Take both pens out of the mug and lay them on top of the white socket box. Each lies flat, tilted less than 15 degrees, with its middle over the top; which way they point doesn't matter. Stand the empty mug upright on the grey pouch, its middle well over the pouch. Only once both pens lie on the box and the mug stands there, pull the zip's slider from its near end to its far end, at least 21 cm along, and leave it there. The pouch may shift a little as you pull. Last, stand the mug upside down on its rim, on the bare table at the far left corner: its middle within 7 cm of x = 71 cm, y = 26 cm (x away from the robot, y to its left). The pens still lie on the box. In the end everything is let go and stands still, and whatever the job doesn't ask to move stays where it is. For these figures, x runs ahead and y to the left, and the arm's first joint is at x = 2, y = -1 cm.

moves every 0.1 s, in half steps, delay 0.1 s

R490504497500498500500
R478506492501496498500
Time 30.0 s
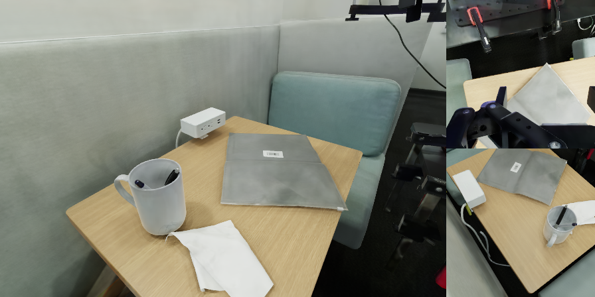C531 R582504363506593464430478432088e652392306

R459512486503492500500
R442516482503490500500
R404528471506486500490
R374536463507480498490
R346544455508476497486
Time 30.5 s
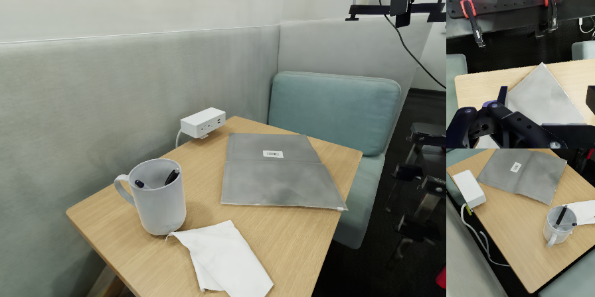C531 R574506358508594466435479427082e648391309

R329550451508474497494
R320554451508472497489
R319556453508472497493
R316558453508472497488
R315558452507474495493
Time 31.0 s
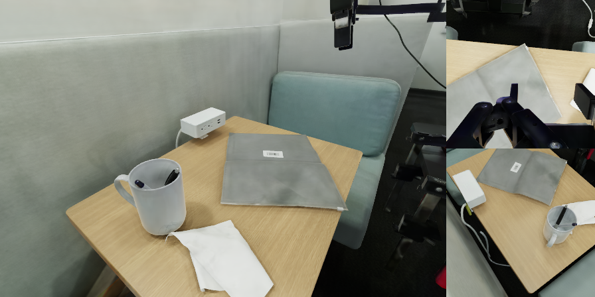C531 R546515347515596475450485415064e628391317

R313558453507474495488
R314558456510472495493
R314558459511472496488
R312558458511470496493
R312558458511470496487
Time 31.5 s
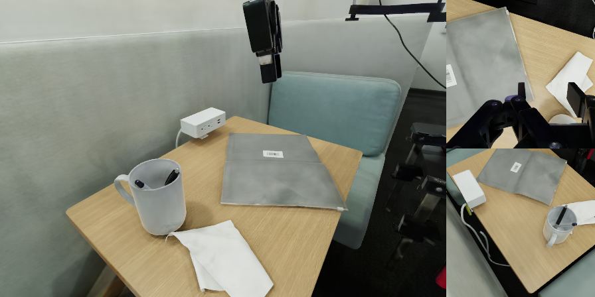C531 R515525336520596482467490406048e601400322

R314556456512470495492
R316556456514472493482
R315556455514472493488
R337576460511474493490
R360594467510478495500
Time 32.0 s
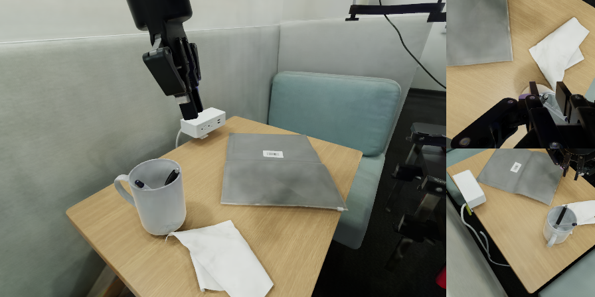C531 R484535325524597493487496401026e577418321

R411606484507486495500
R450604497505492497500
R475568508504496498500
R480528512
R478500513
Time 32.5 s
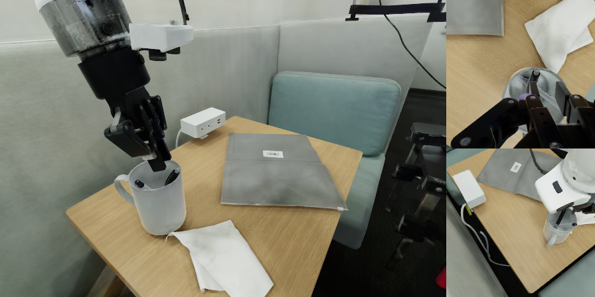C531 R473553320528596497494498400025e563437319

R480486512
R482488511
R487490510
R491494508
R495498506
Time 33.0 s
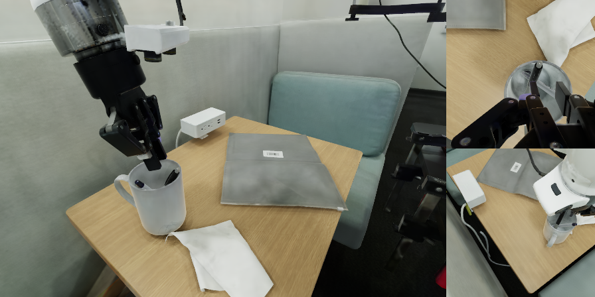C531 R471553321526597498495499400025e563438319

hold
hold
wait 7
R503514503
R503528505
R503540505
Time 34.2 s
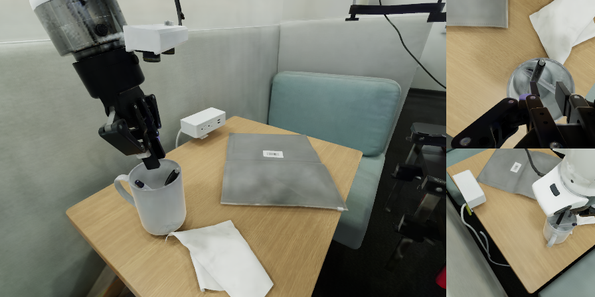C531 R470553322526597499495500400025e562439319

R499546504
R495546503
R492542501
R494534500
R497528500
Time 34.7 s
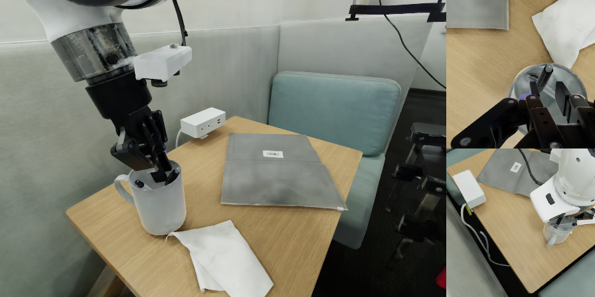C531 R472561322528596498494500400025e561442320

R501522498
R507518498
R510516498
R515518497
R514512499
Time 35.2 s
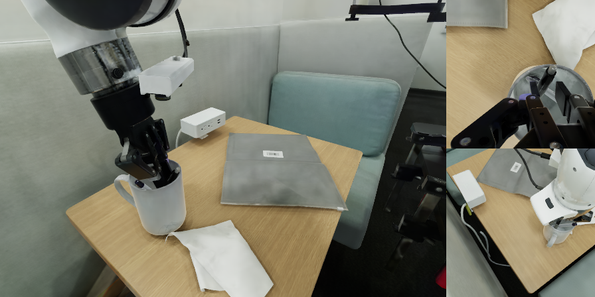C531 R473565322527596498495500400025e560444320

R511508499
R508502499
R507500498
R506500500
R506500500
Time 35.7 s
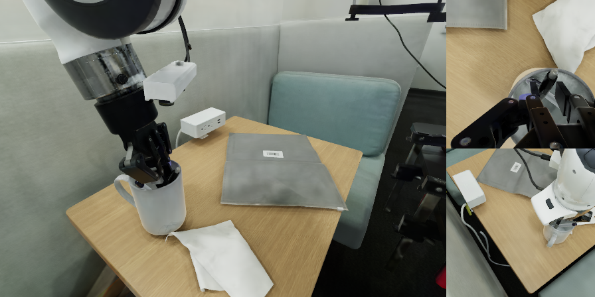C531 R473566322527596498495500400025e560444320

R508498499
R510494501
R507490501
R504490501
R503494500
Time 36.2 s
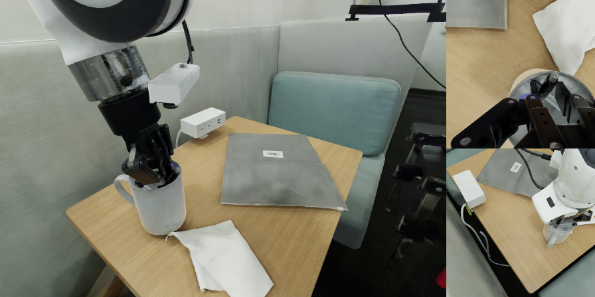C531 R474566322526597498495500400025e561442320

hold
hold
R498504499
R497504500
R497504500
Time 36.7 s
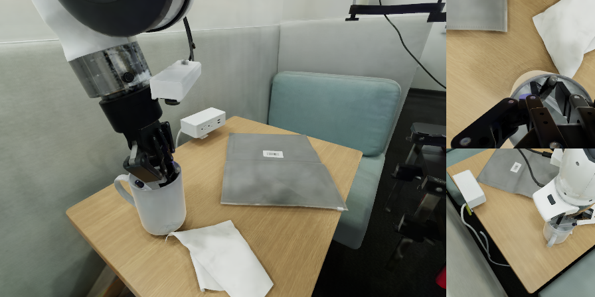C531 R475566322526597499495500400025e561441320

R497504500
R497504500
R497504500
R497504500
R497504500
R497504500
R497504500
R497502500
R496502499
R496500499
R496500499500498500475
R496500499500498500475
R496500499500498500479
R497500500500498500488
R498500499500498500489
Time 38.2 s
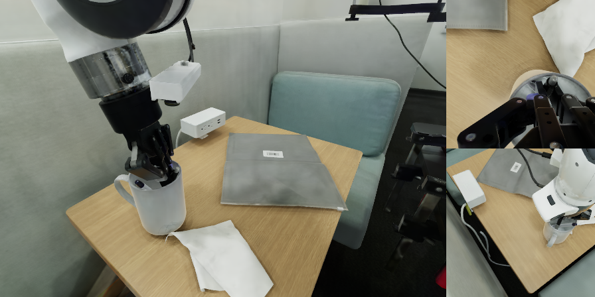C531 R474566322526597499495500400012e561441320

R500500500500500500489
R501500498501500498489
hold
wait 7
R504476501
R506454500
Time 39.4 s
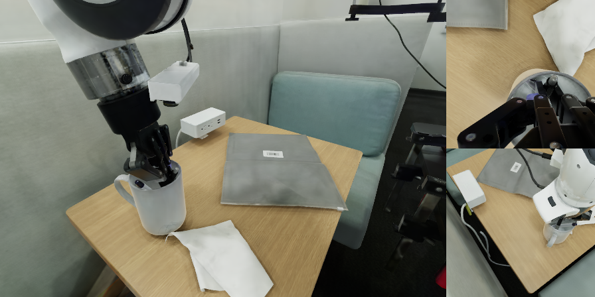C531 R474566322526597499496500400012e561441320

R511412499
R517374499
R527336497
R539312494
R548340520506516508490
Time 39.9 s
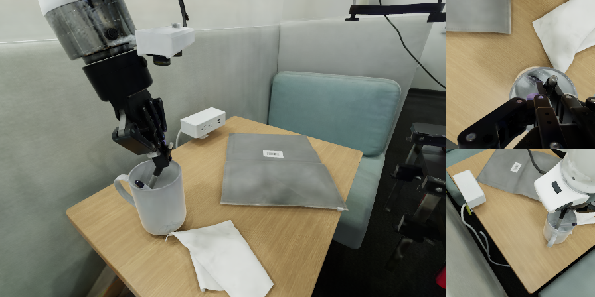C531 R473550322526596500496501400012e564435319

R553378546513530516490
R554444581523548522490
R551494604531558529490
R546526616535562533490
R543538613535564536490
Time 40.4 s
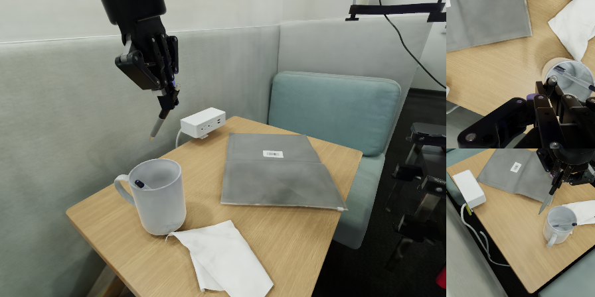C531 R477533336517598508472513405012e574420319

R538534609537564537490
R535528607536564538490
R534524605536564538490
R532522604534564540490
R531524605534564540490
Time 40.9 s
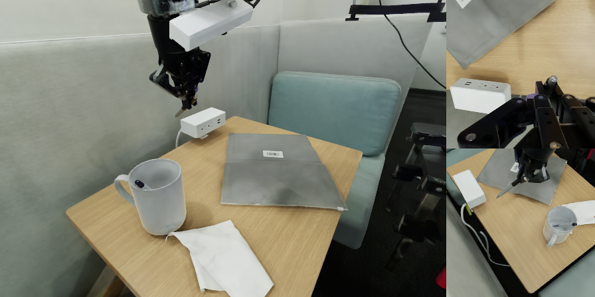C531 R480542360504595531433525430012e576417318

R527528607534564540490
R521536608533564539490
R518542608533562539490
R516544611536562538490
R510544614536562538490
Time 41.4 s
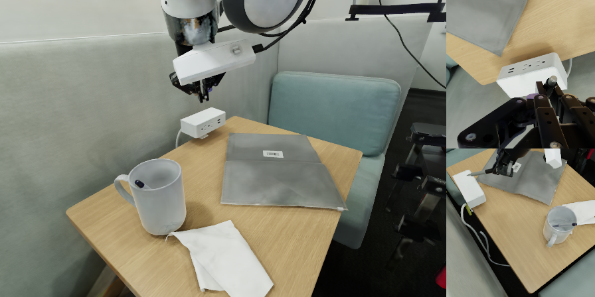C531 R485546382501585553406520471012e572422314

R504546609534556534490
R498548604531550532490
R497558587523536525490
R497566571516524519490
R498566548507514514490
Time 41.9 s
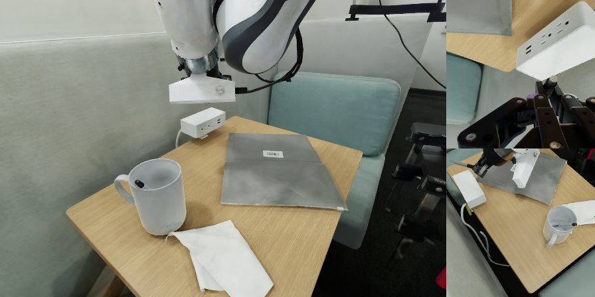C531 R487553401507573568400505505012e563435309

R498566533501508511490
R499556520496504507490
R500550516495504506490
R499544510495504506490
R500542506493502508490
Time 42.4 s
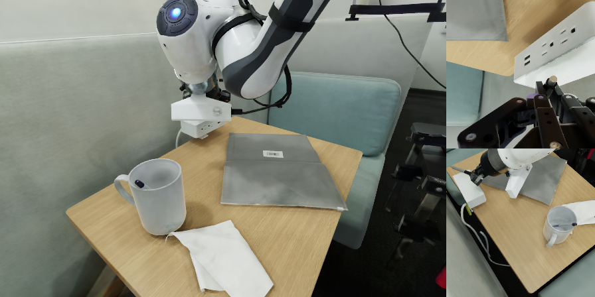C531 R487562406508569572400503509012e559445309

R502534504492502506490
R505526504492502506490
R505518504492504506490
R505514504492504506490
R506514505492504506490
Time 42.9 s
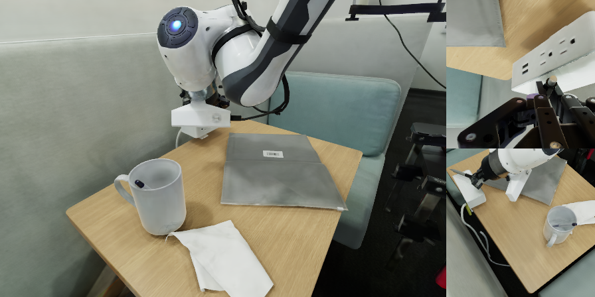C531 R486565406507569572400502508012e558448310

R507514504492504506490
R507514504492502503490
R507512501493502502490
R505508497
R504502493
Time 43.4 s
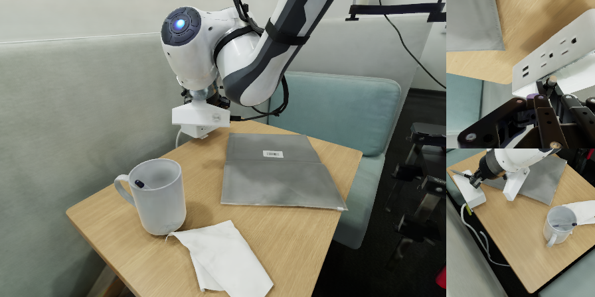C531 R487567407507571570401499510012e558448311

R501498493
R501498493
R501498493
R501498493
R502498494
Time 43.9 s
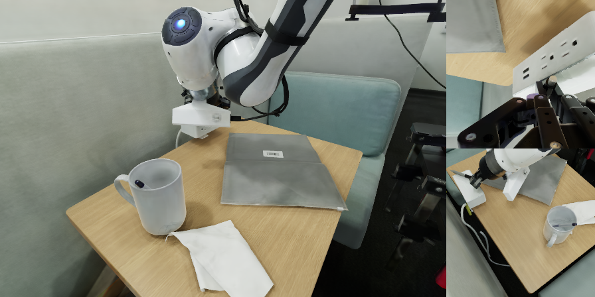C531 R487567407507572569401500510012e558448311

R504498495
R504498498
R506498500
R507498501
R507498501
R504498501
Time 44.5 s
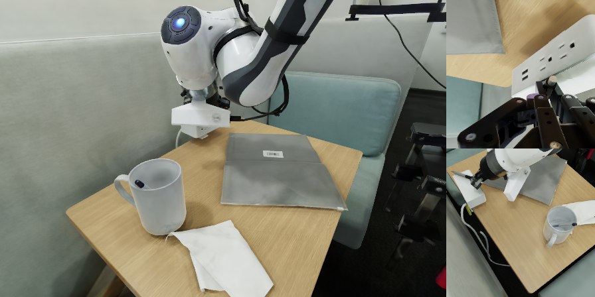C531 R487567406507572569400500510012e558448311

R504498501
hold
hold
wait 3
R499498502502500501514
R499498502502500501514
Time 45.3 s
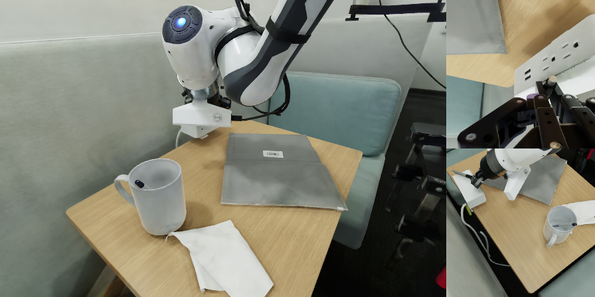C531 R487567406507572569401500510012e558447311

R499498502502500501514
R499498502502500501505
hold
hold
hold
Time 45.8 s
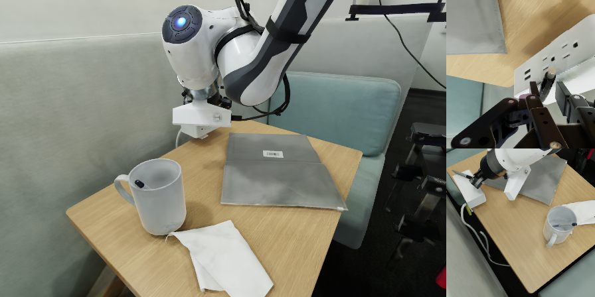C531 R487567406507572569401500510025e558447311

hold
hold
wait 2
R498478496
R498454490
R497410476497500500500
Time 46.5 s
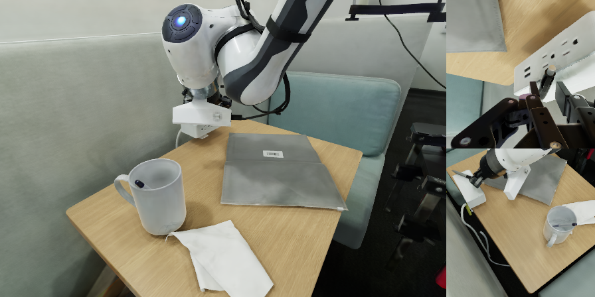C531 R487566406507572569401500510025e559446311

R497374463494500500500
R495370420477504502500
R495382380459508505500
R490422339438512508500
R486454317426514510500
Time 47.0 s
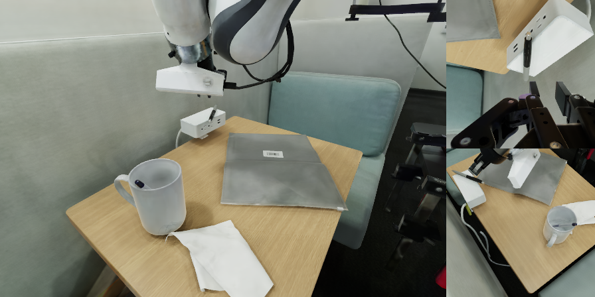C531 R483547396504578562401495513025e566432309

R481474310421514512500
R479482316420512513500
R476484322420512513500
R475484323422512515500
R472484326422514515500
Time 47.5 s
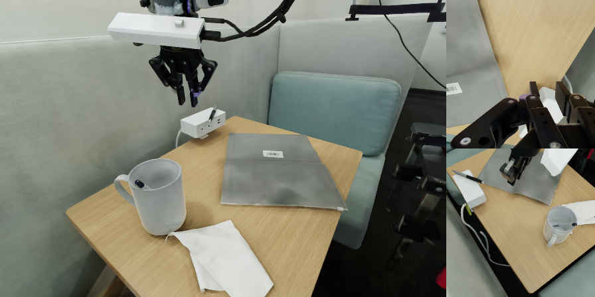C531 R477542359499598518404494526025e575418315

R471484325423514516500
R471508341433510514500
R473532356443508512500
R478560397461504506500
R476580432476502506500
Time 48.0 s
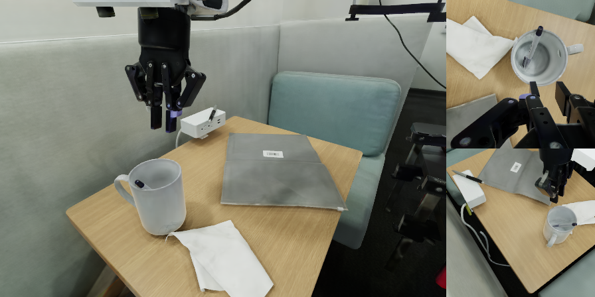C531 R472543327490596476407499536025e577417320

R476568469488502505500
R478546489493502505500
R477520502495502503500
R475504505496500505500
R475498505496500505500
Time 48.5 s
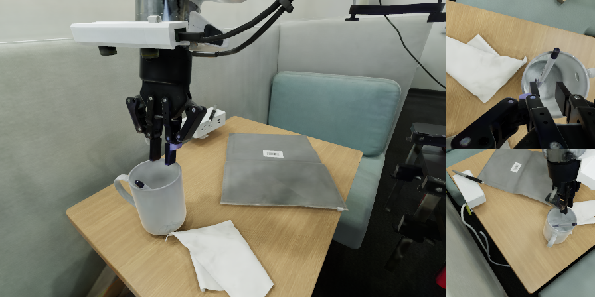C531 R472552321489595470407501537025e573421321

R476500503496500505500
R480502502
R486506501
R492508501
R496506499
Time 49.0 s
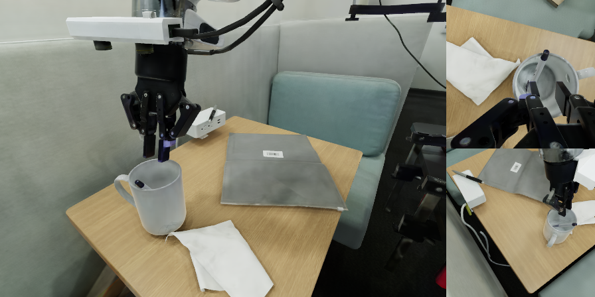C531 R470551321487594469407500537025e573422322

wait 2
R503496497
R504496498
R504498498
R506498500
R506498500
R506498500
R506498500
R506498500
R506498500
R506498500
R506498500
R506498500
R506498500
R504514493
R500530487498502499500
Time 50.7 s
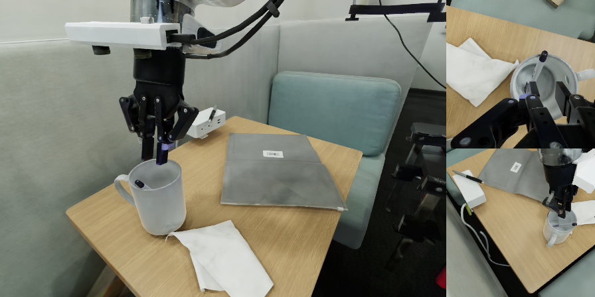C531 R469553321487594469407500537025e572423322

R499544486
R493554489
R490560494
R483560498
R477554499503500505500
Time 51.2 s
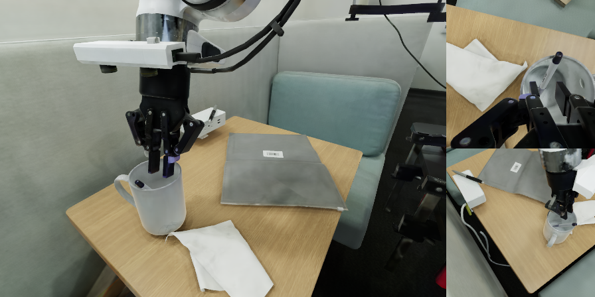C531 R472558319490594467407503538025e570425322

R473546498503500505500
R468538494503500505500
R467536490
R466534487
R466534484
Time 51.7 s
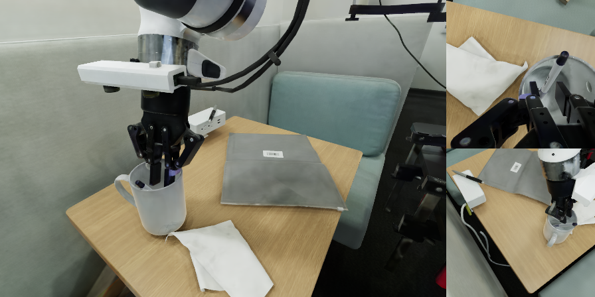C531 R471563318489594468407502537025e568428321

R468530488
R471524491
R473520495
R476518498
R476516498
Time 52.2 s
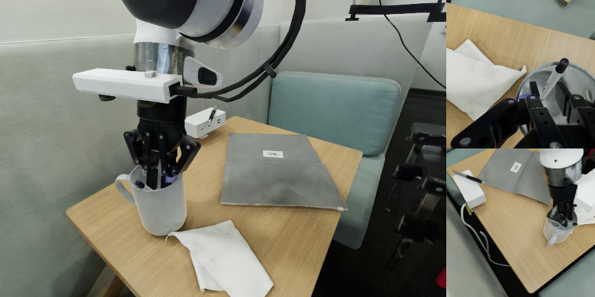C531 R470565316489594468407502537025e567430321

R477516499
R481516497
R486512498
R490506502
R495500503
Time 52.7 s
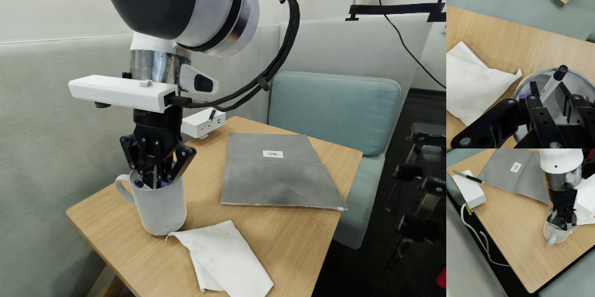C531 R468568316488594468407500537025e566432321

R497496503
hold
hold
R503498503
R503498503
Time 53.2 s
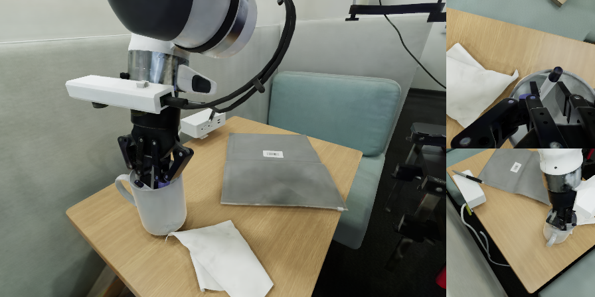C531 R467568316487594469407500538025e565433321

R503498503
R503498503
R503498503
R503498503
R503498503
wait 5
R503498500500500500476
R503498500500500500476
R503498500500500500479
R503498500500500500488
R503498500500500500492
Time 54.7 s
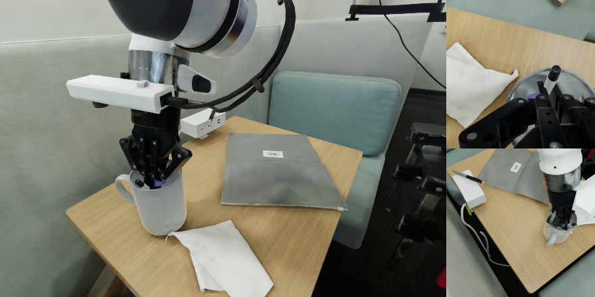C531 R467568316487594469407500538009e565433321

R503498500500500500492
R503498500500500500492
hold
hold
hold
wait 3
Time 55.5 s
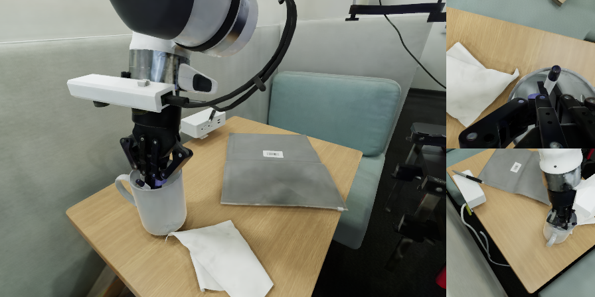C531 R467567316487594469407500538009e566432321

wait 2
R497478497
R495456496
R495418490
R497388485
R498356477
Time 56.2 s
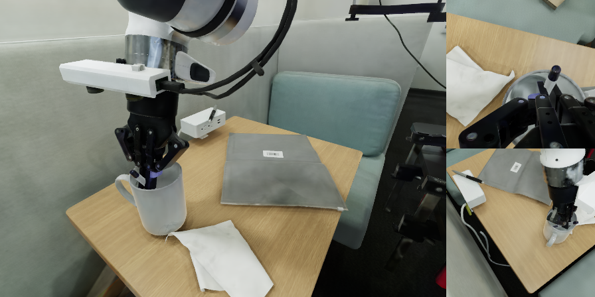C531 R465561316485594469408498539009e568429320

R501336474
R510360513513494490492
R518392555526490488492
R530458610541488485492
R534510642550484485492
